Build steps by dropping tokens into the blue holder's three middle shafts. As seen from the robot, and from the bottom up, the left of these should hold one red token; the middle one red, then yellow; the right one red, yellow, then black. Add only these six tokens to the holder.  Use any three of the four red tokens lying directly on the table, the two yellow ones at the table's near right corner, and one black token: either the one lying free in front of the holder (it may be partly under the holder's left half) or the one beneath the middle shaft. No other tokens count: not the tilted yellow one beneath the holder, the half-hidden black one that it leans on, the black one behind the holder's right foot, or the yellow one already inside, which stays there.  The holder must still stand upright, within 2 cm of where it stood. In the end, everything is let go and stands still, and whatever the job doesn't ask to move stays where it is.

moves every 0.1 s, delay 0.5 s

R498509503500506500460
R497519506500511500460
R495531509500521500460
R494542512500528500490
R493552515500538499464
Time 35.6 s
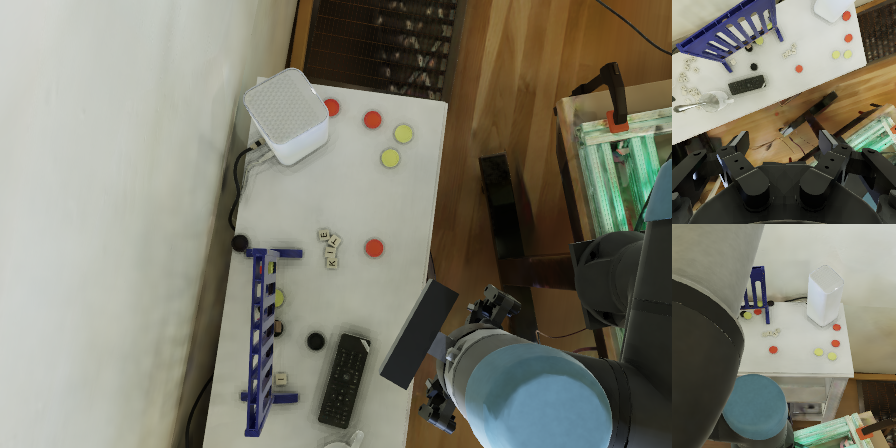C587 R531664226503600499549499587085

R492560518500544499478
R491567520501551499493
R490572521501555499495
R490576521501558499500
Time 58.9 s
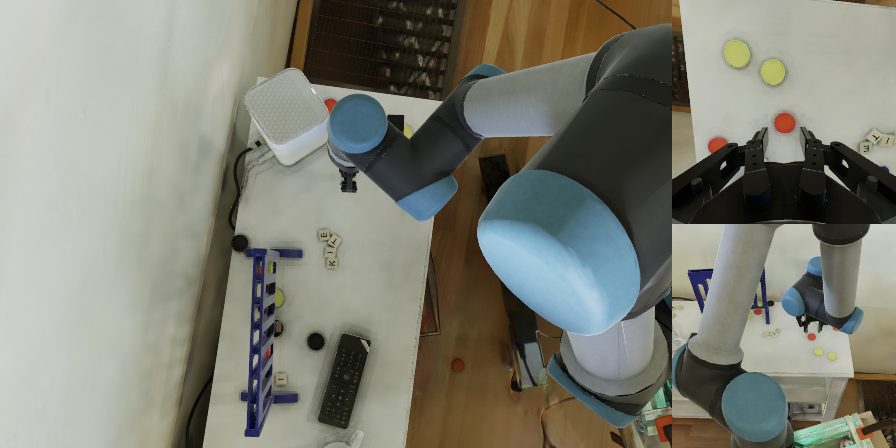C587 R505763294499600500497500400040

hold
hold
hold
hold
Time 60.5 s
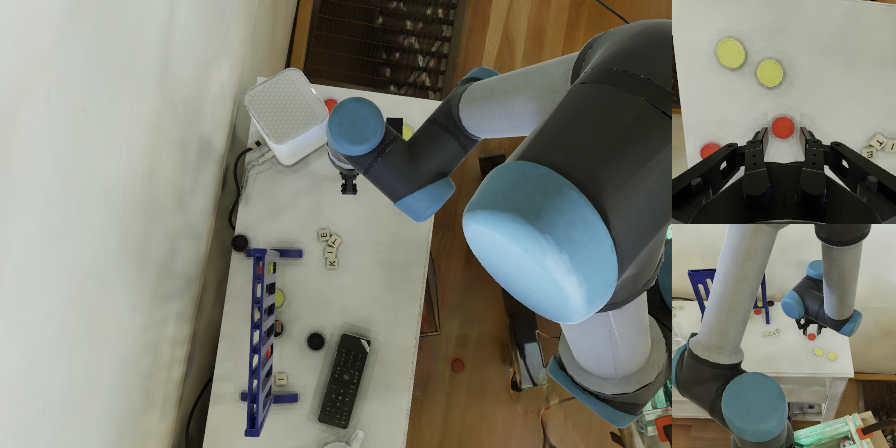C587 R505767293500600499497499400040

R499501501
hold
R499500502
hold
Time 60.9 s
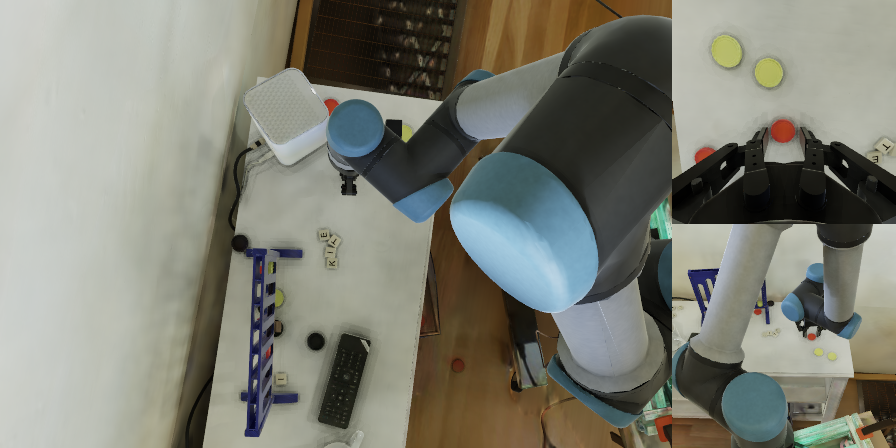C587 R505769293500600499497499400040

hold
R499500501501500500491
R500500500501500500491
R500500500501500500491
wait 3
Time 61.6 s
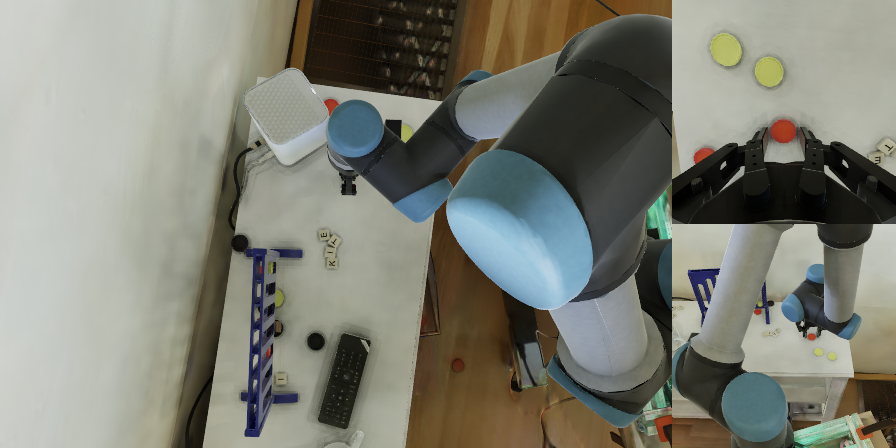C587 R505770294500600499497499400040

hold
hold
R499491495499500504469
R497482492500500508469
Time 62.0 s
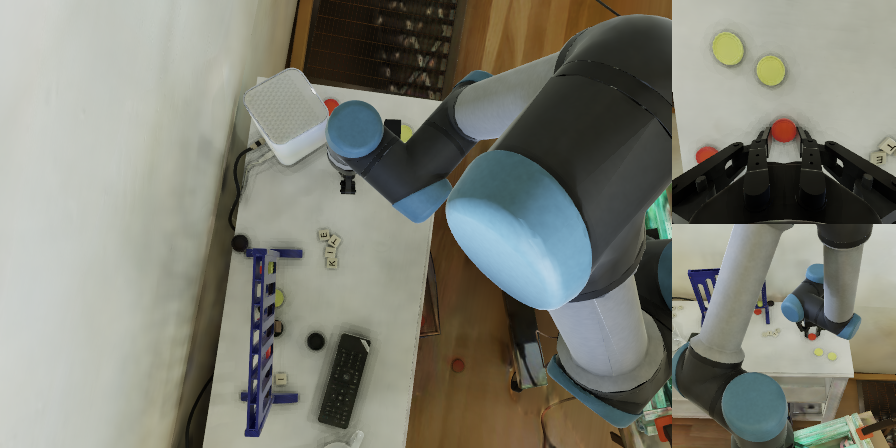C587 R505770294499600500497500400031

R492471483500500515469
R488463476500500520490
R483454464501500526471
R479448454501500530471
R477441445501500534471
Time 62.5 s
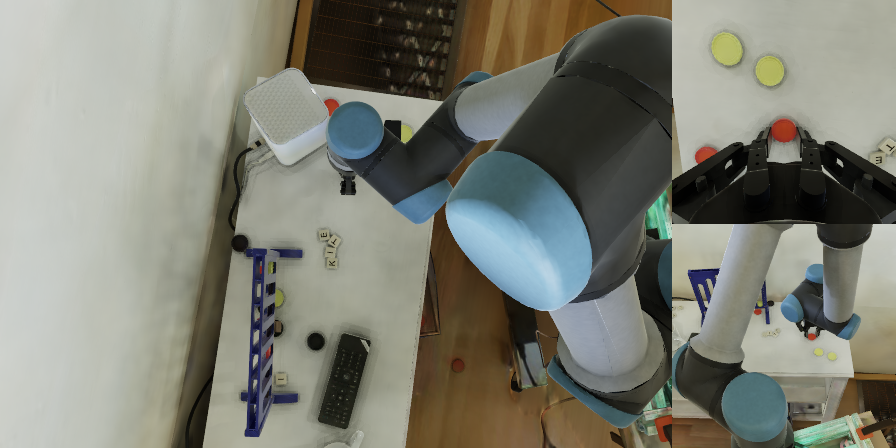C587 R505769293499600500497500400031

R476436438501500537490
R477432433501499538490
R478429431501499539490
R479427430502499539490
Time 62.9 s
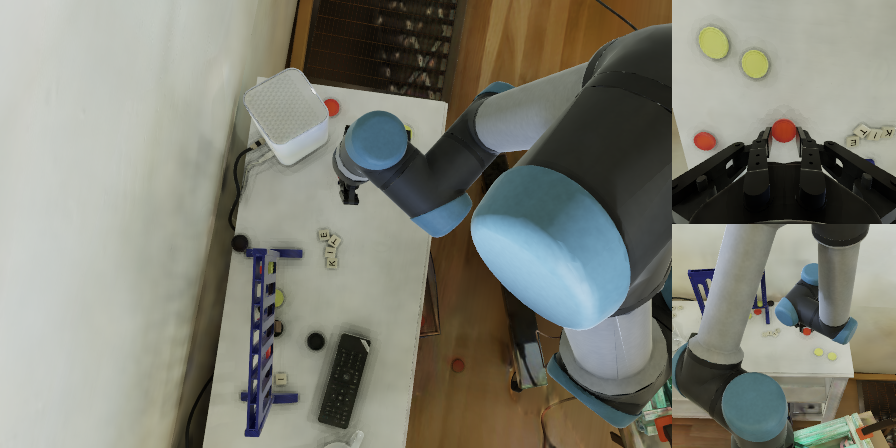C587 R503762288484599500497500400030

R481426430502499539490
R482425430501500539490
R483425431501499539490
R483425431501499539490
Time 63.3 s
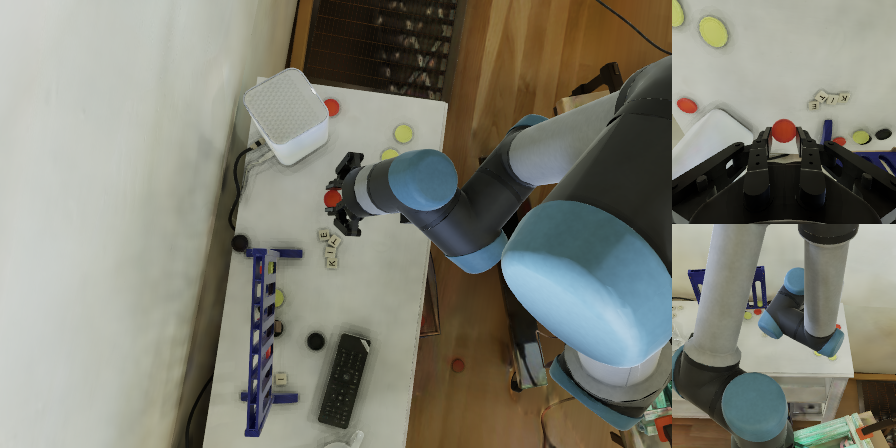C587 R496746272453588502496500400030

R483426431501499539490
R481430433501499539490
R480434434500499539490
R477444440500499538490
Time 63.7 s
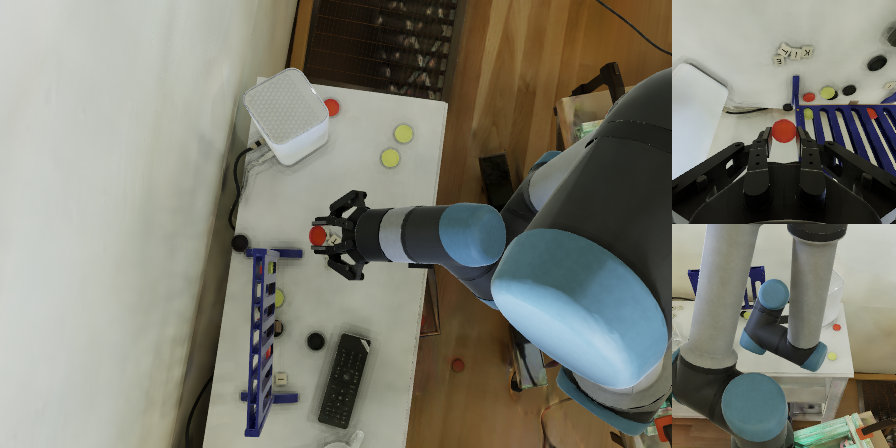C587 R492731257430571503496501400030

R475453444500500536490
R471468452500500533490
R468481458500500529490
R470493469500500523490
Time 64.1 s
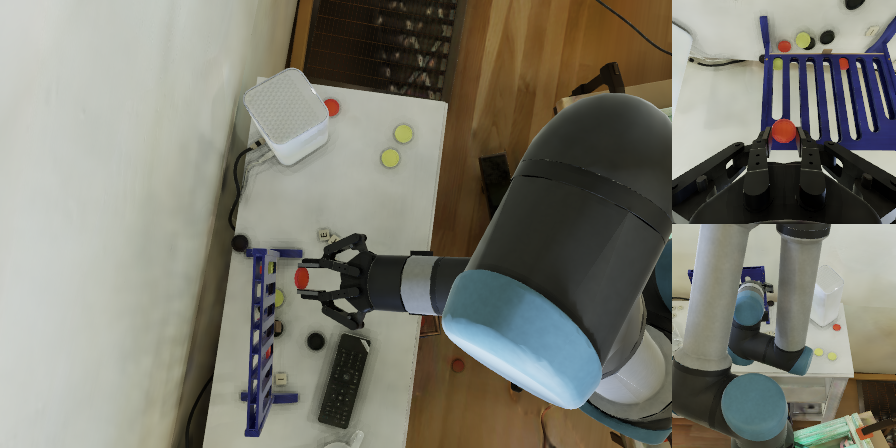C587 R487714241411546503497501400030

R473502478500500518490
R479505486500500512490
R485506492500500507490
R491504496500500504490
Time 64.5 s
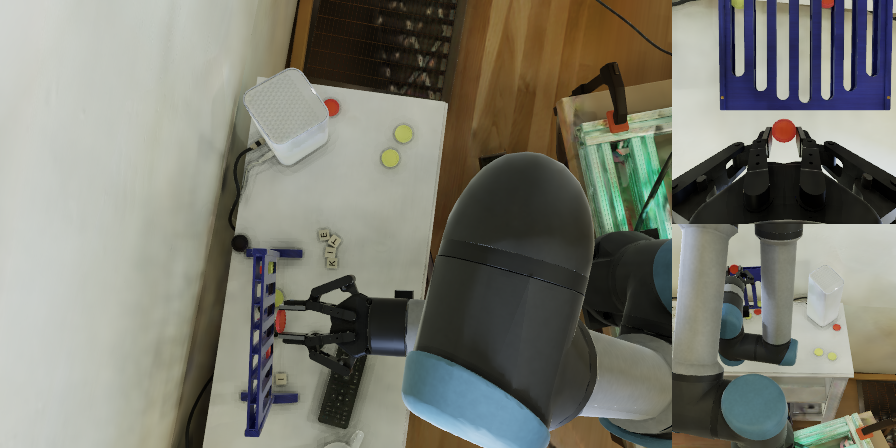C587 R481702228402517503497501400030

R494502499
R497501500
R498500500
hold
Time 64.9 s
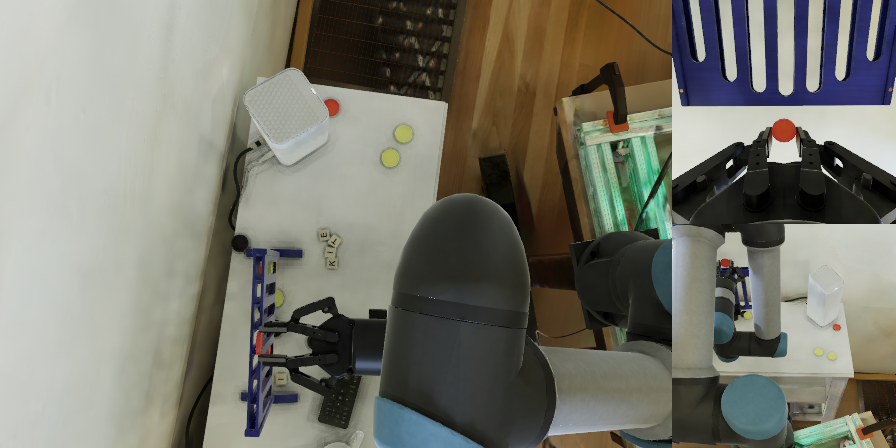C587 R475702221400501503497500400030

hold
R499502501
R499505501
R499507501
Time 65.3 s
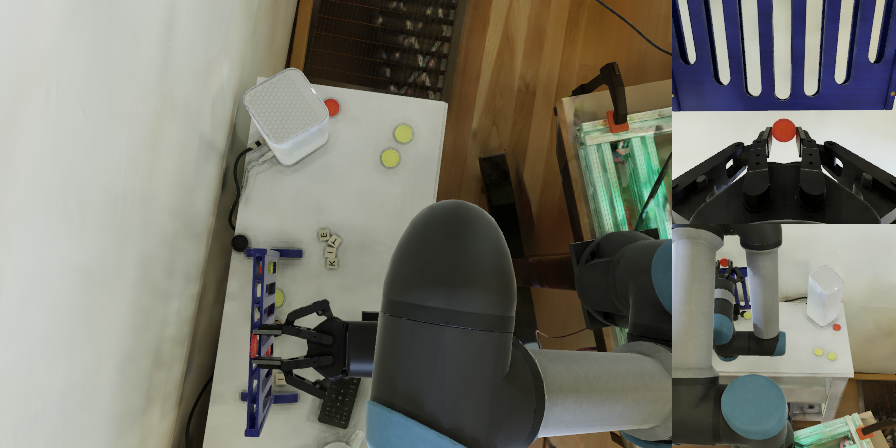C587 R473703221400499503497500400030

R499509501
R499509501
R500509501
R500508501
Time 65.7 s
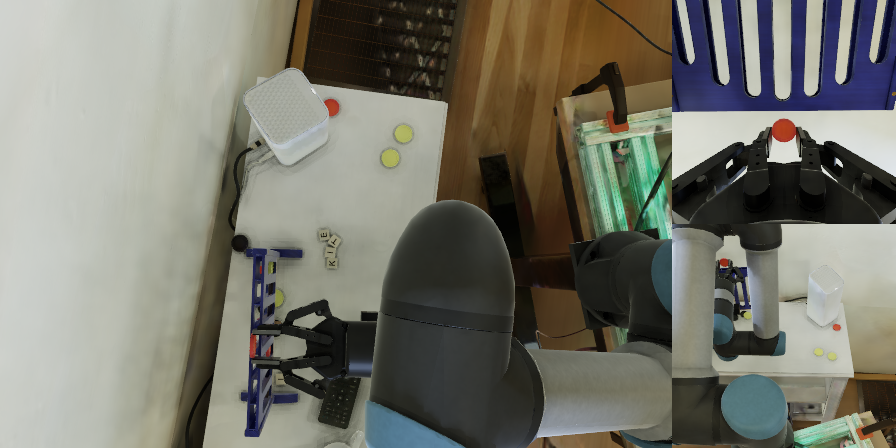C587 R473703221400499503497500400030

R500507501
R500506501
R500505501
R500504501
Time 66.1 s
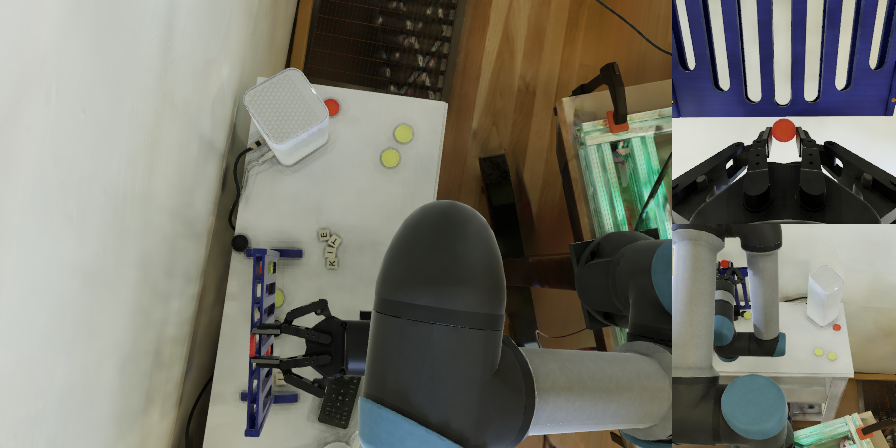C587 R472705221400499503497500400030

R500502501
hold
hold
hold
